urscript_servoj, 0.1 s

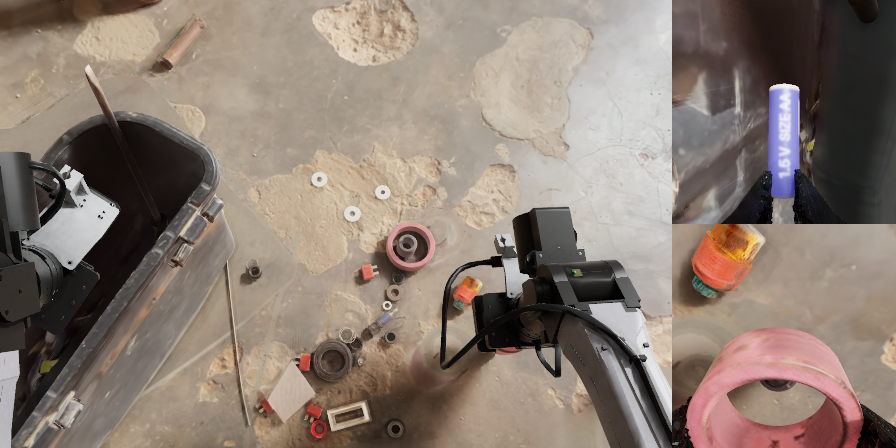R joints -8 76 48 -61 0 0, 202 -257 81, 1 0 -100, -14 -99 0, 69. L joints -4 90 101 -80 -14 40, 336 252 276, 35 22 -91, -60 -69 -40, 13. Camera 130 -11 877, 31 -6 -95, -20 -98 0
servoj([-0.1315, 1.3299, 0.8354, -1.0602, -0.0025, -0.0064]) # right
rq_move(69) # right
servoj([-0.0663, 1.5789, 1.7612, -1.4007, -0.2482, 0.7064]) # left
rq_move(220) # left

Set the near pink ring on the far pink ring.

servoj([-0.0783, 1.3850, 0.9348, -1.1126, -0.0009, -0.0028]) # right
rq_move(98) # right
servoj([-0.0568, 1.6614, 1.6766, -1.3450, -0.2604, 0.7106]) # left
rq_move(255) # left
